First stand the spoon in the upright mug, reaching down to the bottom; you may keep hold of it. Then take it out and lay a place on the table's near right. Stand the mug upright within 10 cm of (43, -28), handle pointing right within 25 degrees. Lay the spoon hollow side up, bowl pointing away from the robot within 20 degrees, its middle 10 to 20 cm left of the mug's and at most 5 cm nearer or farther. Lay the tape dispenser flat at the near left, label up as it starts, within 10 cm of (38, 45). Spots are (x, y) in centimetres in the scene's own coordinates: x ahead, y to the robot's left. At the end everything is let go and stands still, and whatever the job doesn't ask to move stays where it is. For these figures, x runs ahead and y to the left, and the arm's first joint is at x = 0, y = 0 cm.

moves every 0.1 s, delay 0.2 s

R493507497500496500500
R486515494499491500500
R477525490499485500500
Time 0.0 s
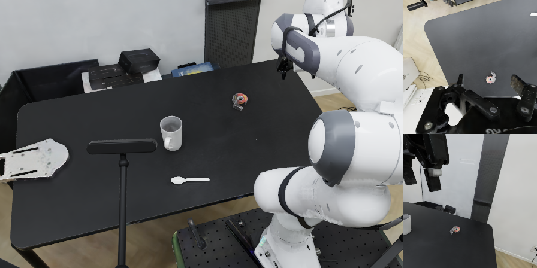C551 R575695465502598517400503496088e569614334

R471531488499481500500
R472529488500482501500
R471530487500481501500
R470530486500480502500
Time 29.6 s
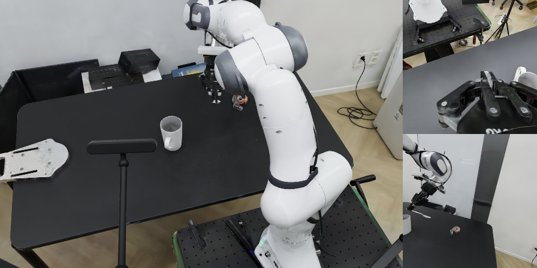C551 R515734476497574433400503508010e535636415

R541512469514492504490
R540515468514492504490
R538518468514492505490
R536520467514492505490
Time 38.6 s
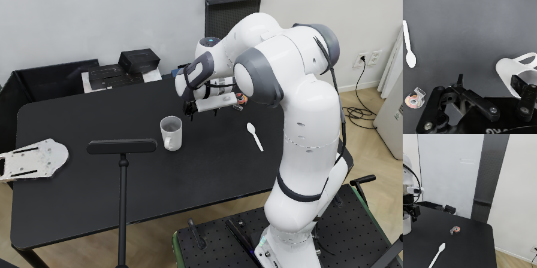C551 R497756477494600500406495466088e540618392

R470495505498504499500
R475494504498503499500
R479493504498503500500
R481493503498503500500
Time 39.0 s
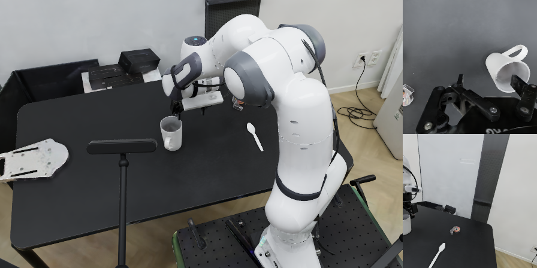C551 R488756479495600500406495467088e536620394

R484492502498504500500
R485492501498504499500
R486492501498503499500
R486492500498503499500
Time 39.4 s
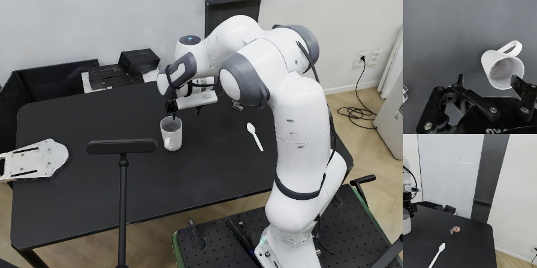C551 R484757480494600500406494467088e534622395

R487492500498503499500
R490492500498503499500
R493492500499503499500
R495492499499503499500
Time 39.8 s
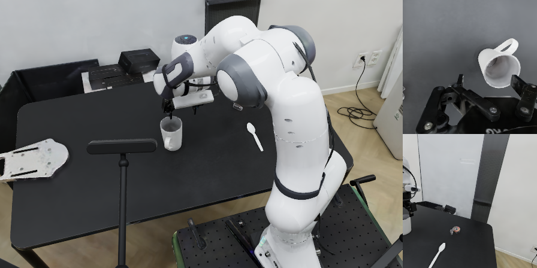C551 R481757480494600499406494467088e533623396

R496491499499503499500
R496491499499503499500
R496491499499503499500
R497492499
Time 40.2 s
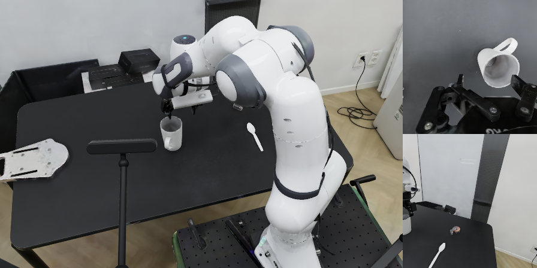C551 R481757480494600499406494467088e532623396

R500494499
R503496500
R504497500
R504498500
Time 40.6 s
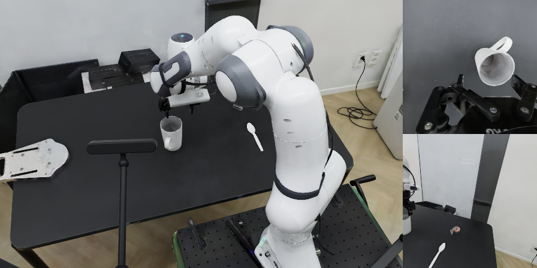C551 R479755480494600498405494470088e532623396

R503498499
R502498499
R502498499
R501498499
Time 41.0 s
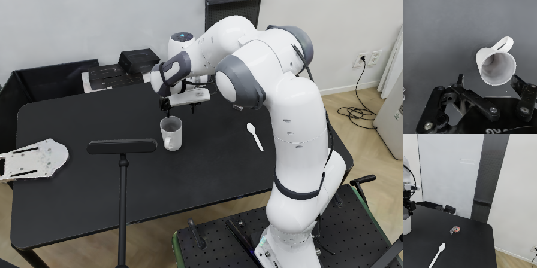C551 R480755480495600498405495470088e532623396

R501499498
R501499498
R501500498
R501500498
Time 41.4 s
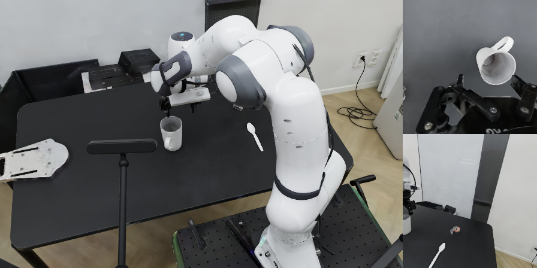C551 R480755480495600498405495469088e532623396

R501501498
hold
hold
hold
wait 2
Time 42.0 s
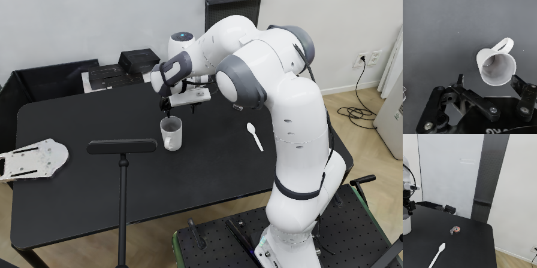C551 R480755479495600498405495469088e532623395

hold
R500509501500500501460
R500519501500500501460
R500528501500500501460
R498536503501500501460
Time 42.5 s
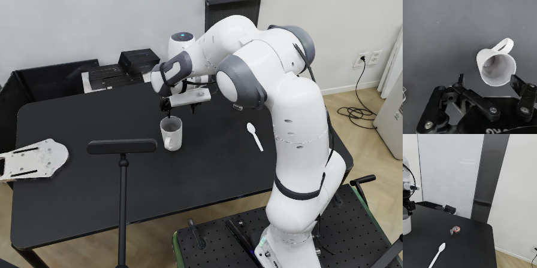C551 R481755479496600498405495470077e532623396

R496538504501500501469
R494538506500500502478
R494531506500500502488
R494525508
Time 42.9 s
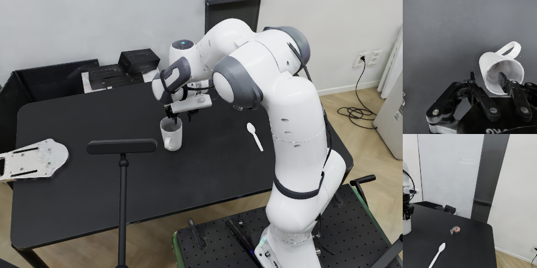C551 R482763478497600498405497470040e530625397

R494517508
R493512509500500503500
R493509509500499503464
R492508509500499503464
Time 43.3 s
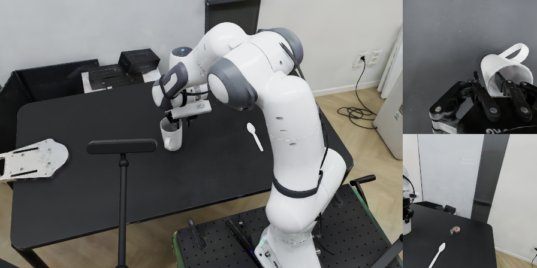C551 R482767477498600498405497470036e528627399

R492508508500499503466
R492509508500499503476
R495509508500499503485
R498508506500499501492
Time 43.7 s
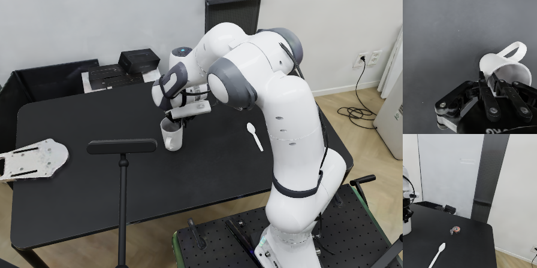C551 R481767478496600499405496470008e528627400

R500508502499499500494
R500507501500500499494
R500499500500500499495
R501491499
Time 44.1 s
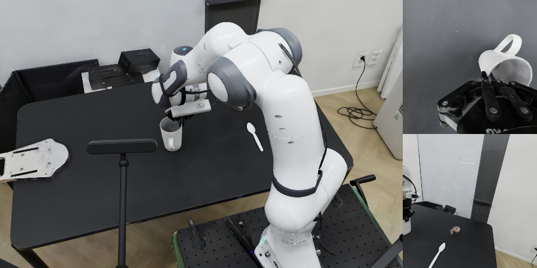C551 R480768480494600499405494469006e528628401

R501479499
R501467499
R501468499
R502469498
R503471497
R504473496
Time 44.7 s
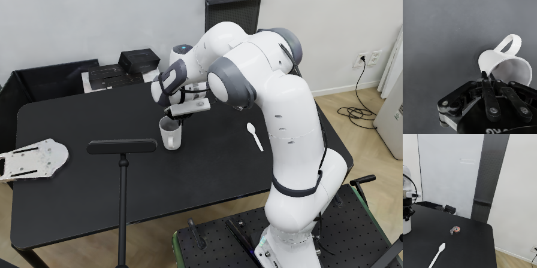C551 R479766481494600499405494469006e528628401

R505474496
R505475496
R503476496
R501480496
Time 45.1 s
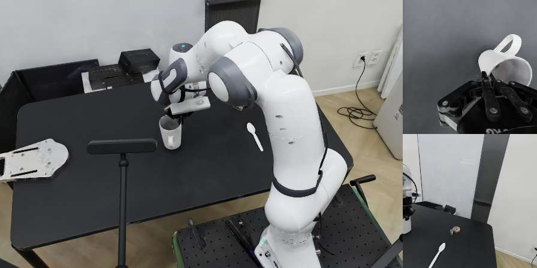C551 R480764480495600498405495469006e529627400

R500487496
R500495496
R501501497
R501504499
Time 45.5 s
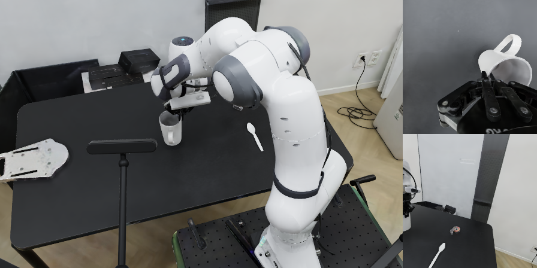C551 R480758480494600499405494470003e531624397

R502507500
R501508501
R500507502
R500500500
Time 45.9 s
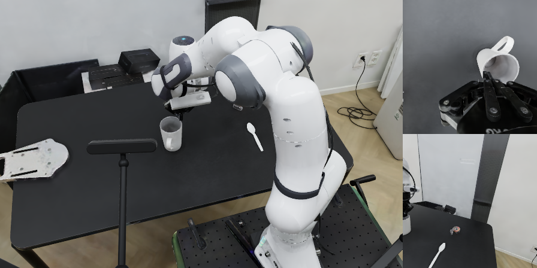C551 R480758479495600498405494470001e532623396

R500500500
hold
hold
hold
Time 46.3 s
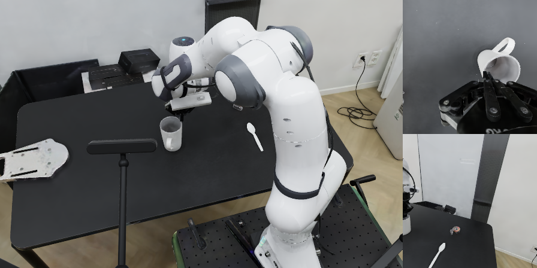C551 R481758478495600498405495470001e532623396

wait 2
R498500502500500501536
R496501504500501501536
R497505504500501501534
R497508504500500501525
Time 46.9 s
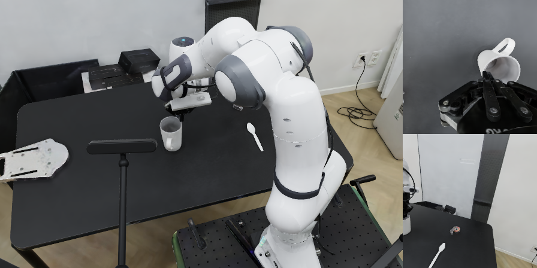C551 R481758478495600498405495470012e532623396

R497516503500500501516
R497524503500500501507
R496530503
R495533502
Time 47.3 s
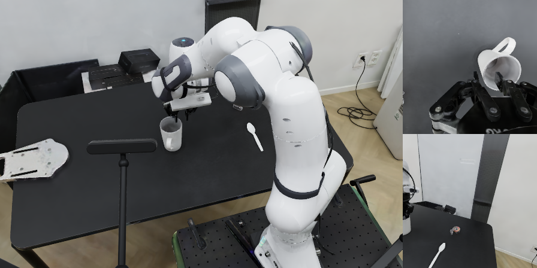C551 R481760479495600499405495470037e531624397

R494528502
R493522502
R493515502
R493509503499500503500
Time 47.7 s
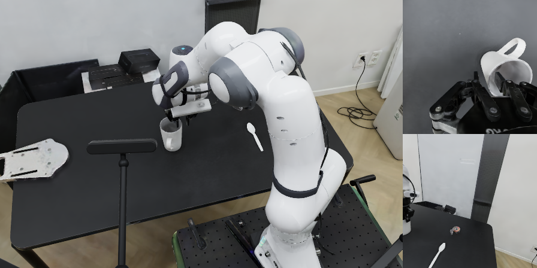C551 R482767478497600499405497470036e528627399

R493506503499500503464
R493505503499500503464
R493505503499500503466
R493505503498500503476
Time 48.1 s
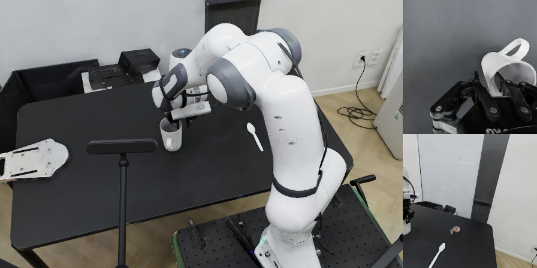C551 R482768478497600499405497470025e527627400

R494505503499499502485
R497505503499498501493
R499506502499499500495
R499505501499499500495
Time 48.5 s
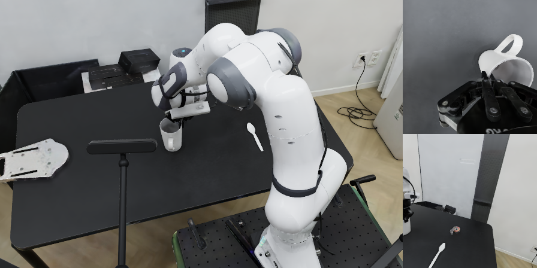C551 R480768479494600499405494471006e528628401

R499505500499500500495
R499505499
R499495499
R500486498
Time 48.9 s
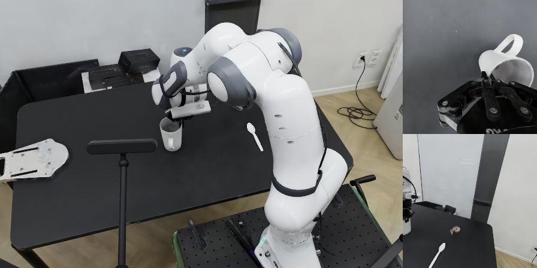C551 R480768480494600499405494470006e528628401

R500475498
R500465498
R501465499
R502467499
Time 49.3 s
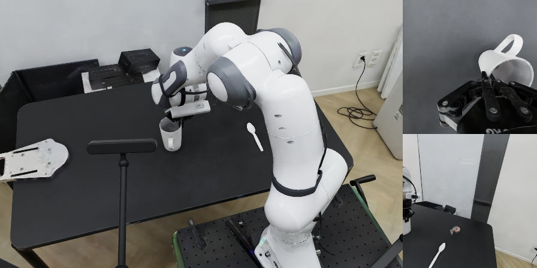C551 R479768479494600498405493470006e528628401

R505471497
R506475497
R507476496
R507477497
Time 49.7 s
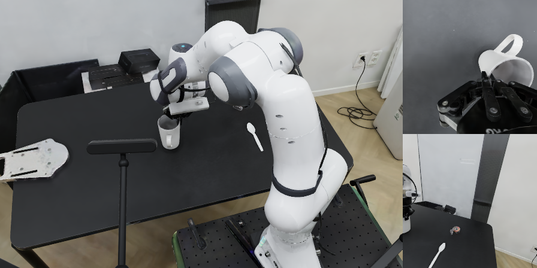C551 R478766480493600497405493470006e529627400

R505478497
R503481497
R501487495
R500494495
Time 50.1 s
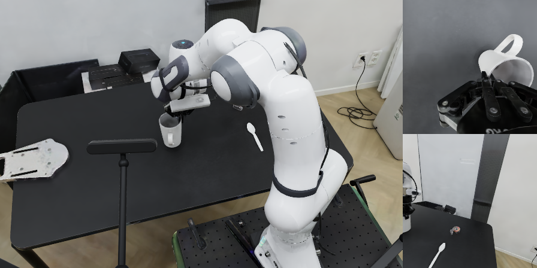C551 R480760480494600498405494470006e530625399

R500500497
R500503499
R500504502
R499503504
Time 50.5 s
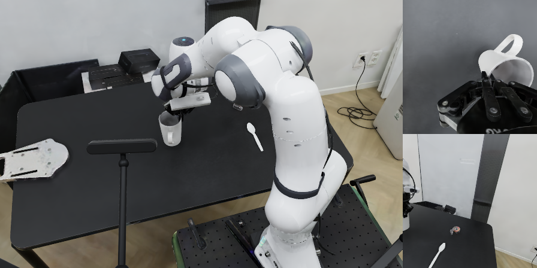C551 R480759478494600497405494470006e532624397

R498502505
R498502505
R498502505
R498502505
R498502504
R498502504
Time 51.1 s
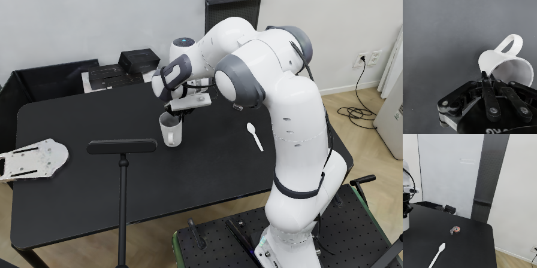C551 R480759478494600498405494471006e532624397

R498503503
R498502503
R499502502
hold
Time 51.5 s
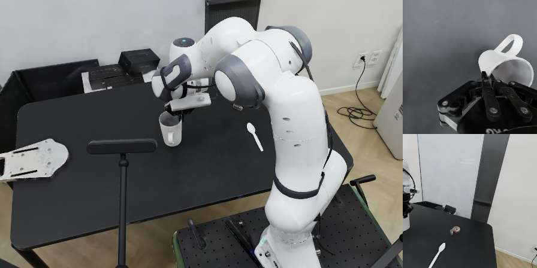C551 R480759479494600498405494471006e531624397

hold
hold
hold
hold
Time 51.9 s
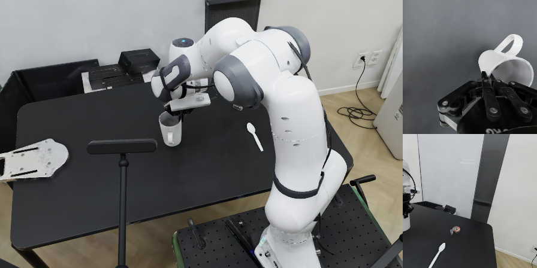C551 R480760479494600498405494470006e531624398

R508499501500495500495
R516499502500491500495
R530498505500484500495
R541498506500479500495
R549497505499476500495
R552496502499474500495
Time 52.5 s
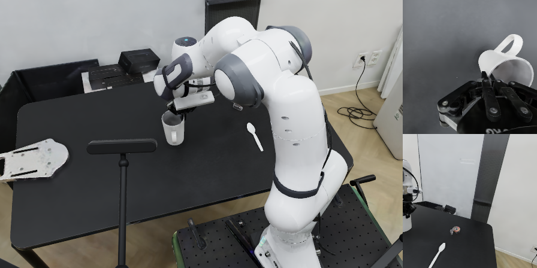C551 R487761483495600498410495457006e533624399

R538494496499480501495
R536492493499479501495
R536490491498477501495
R528490490498481501495
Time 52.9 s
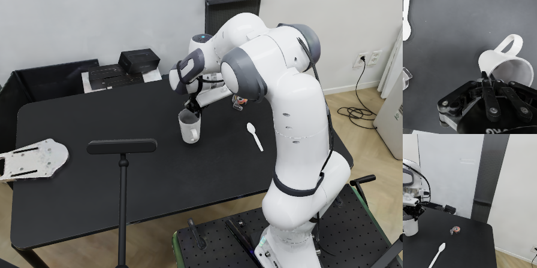C551 R499761487496600498419496442006e537624401

R534490491498480501495
R538491492498478501495
R530491490498482501495
R535491491498480501495
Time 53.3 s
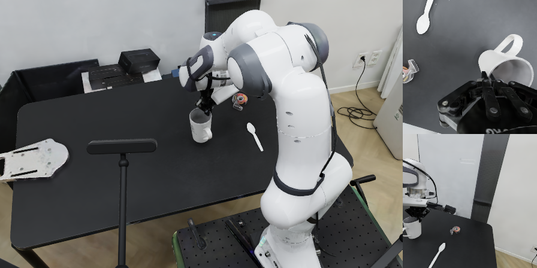C551 R509761489497600498432496427006e540623402

R537491491498478501495
R529491490497482501495
R533491491497480501495
R537490492497478501495
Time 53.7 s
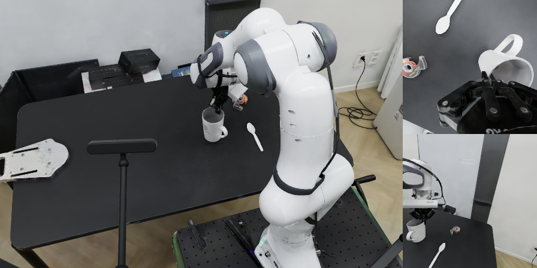C551 R520761491498600497446497416006e544622402

R528491491498481501495
R533491492498480501495
R536491492498478501495
R527491490498482501495
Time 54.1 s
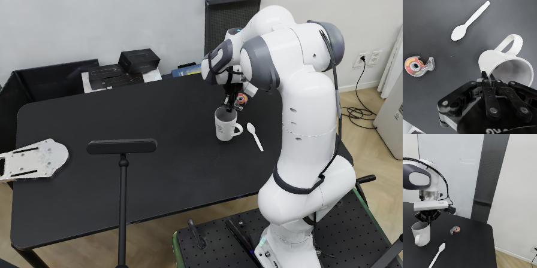C551 R531760493499600496465496407006e548622403

R532491491498480501495
R535491492498478501495
R527491491497482502495
R531491492497480502495
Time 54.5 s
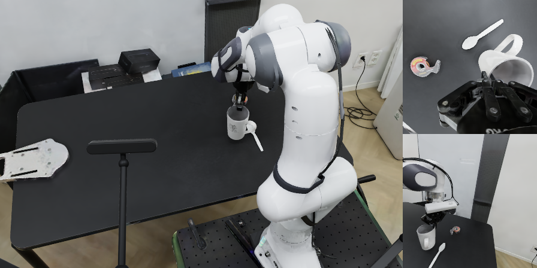C551 R540760494500600496481497402006e551622404

R535490494498478501495
R526490494498482501495
R530490496498480501495
R533490497498478501495
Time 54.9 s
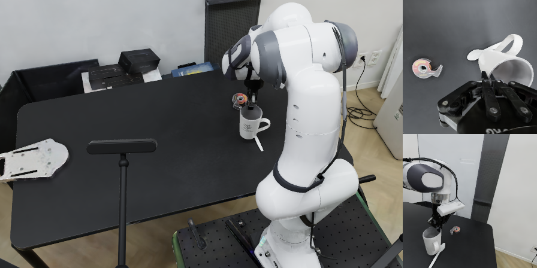C551 R551760495501600496499496400006e554621405

R525491496498481501495
R530491498498480501495
R533491499498478501495
R525492498498482501495
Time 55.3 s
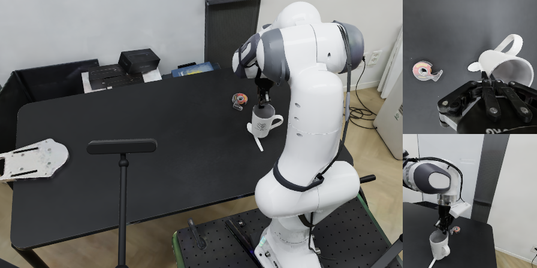C551 R561759496502600496517496401006e557621405

R530493500497480501495
R533494501497478501495
R525495501497482501495
R529498502498480501495
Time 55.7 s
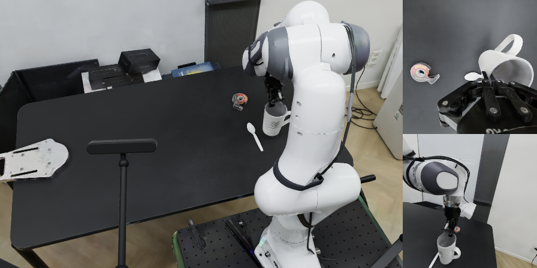C551 R572758498503600497537496407006e561621406

R529501503498478501495
R522502502497482501495
R517510502498482501495
R511515501498482501495
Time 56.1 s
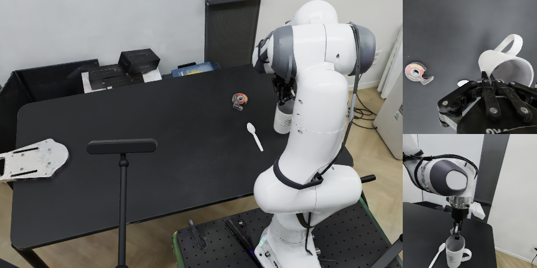C551 R580757499504600497551495414006e563622407

R507518501498482501495
R504518502499486501495
R501517503499489501495
R499514502500492501495
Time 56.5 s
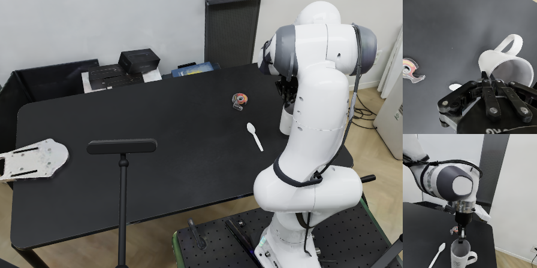C551 R584762499504600496564494423006e565624409

R498512502500494500495
R498511502500495500495
R499508501500496501495
R499508501500496501495
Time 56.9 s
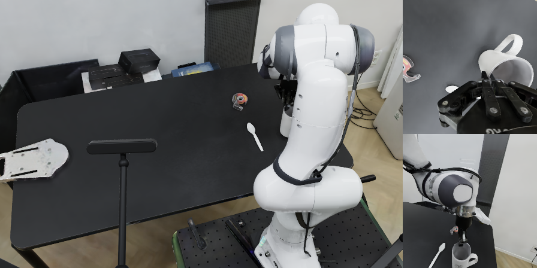C551 R584766499504600495568494427006e565626412

R499508501500497501495
R499506501
R498504501
R498502501
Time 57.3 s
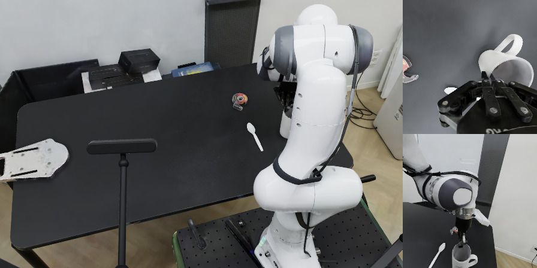C551 R584768499505600495569493427006e565627413

R498500501
hold
hold
hold
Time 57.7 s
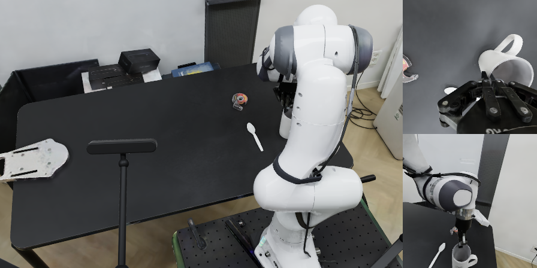C551 R584768499504600495570494429006e565627413

hold
hold
hold
R500500499500500500529
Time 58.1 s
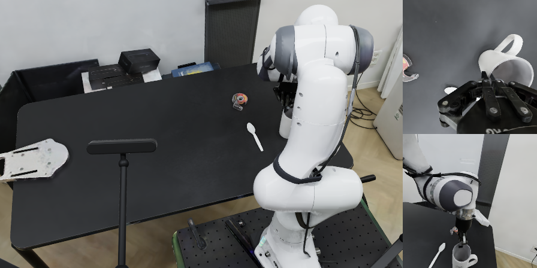C551 R584768499504600496570494429006e566627413

R500500499500500500529
R500500499500500500527
R500501498500500500518
R499501497500500500509
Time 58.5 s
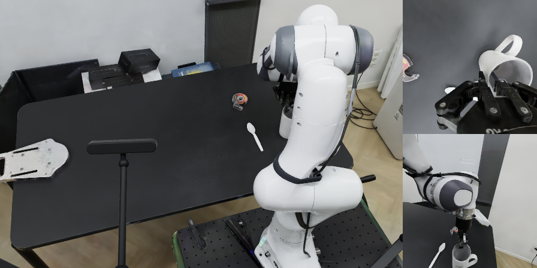C551 R584768500504600496570494429025e566627413

R499501497
R499501497
R499501497
R499501497
R500501498
hold
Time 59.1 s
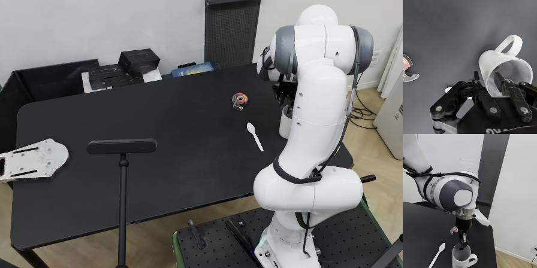C551 R584768500504600496570494429035e566627413

hold
hold
hold
R500487500
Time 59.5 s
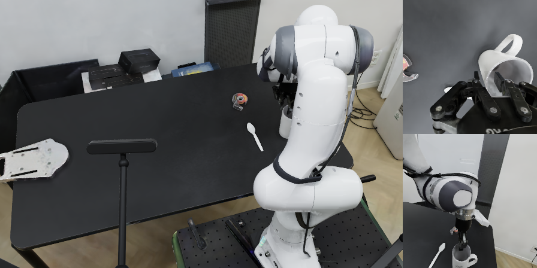C551 R584768499504600496570494429035e566626412

R500475499
R499455500500501500500
R498438498498502501500
R493445501496510503540
R489458505495518504540
R485477511494524506540
